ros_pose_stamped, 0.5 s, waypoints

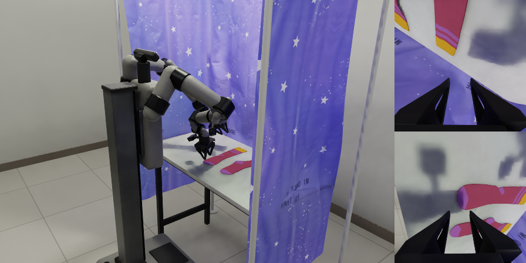R 305 -63 58, 23 7 -97, 95 21 24, 41. L 540 76 102, 58 -17 -80, -36 83 -43, 41. Camera -733 -1428 823, 55 76 -34, 81 -58 0
right_pose: {position: {x: 0.3046, y: -0.0634, z: 0.0579}, orientation: {x: 0.619, y: 0.776, z: 0.098, w: 0.069}}
right_gripper: {position: 0.0411}
left_pose: {position: {x: 0.5402, y: 0.0759, z: 0.1015}, orientation: {x: -0.243, y: 0.917, z: -0.164, w: 0.272}}
left_gripper: {position: 0.0415}

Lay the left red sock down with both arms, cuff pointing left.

right_pose: {position: {x: 0.3067, y: -0.0477, z: 0.0351}, orientation: {x: 0.604, y: 0.784, z: 0.116, w: 0.083}}
right_gripper: {position: 0.0418}
left_pose: {position: {x: 0.5880, y: 0.0219, z: 0.0346}, orientation: {x: -0.105, y: 0.939, z: -0.147, w: 0.291}}
left_gripper: {position: 0.0416}
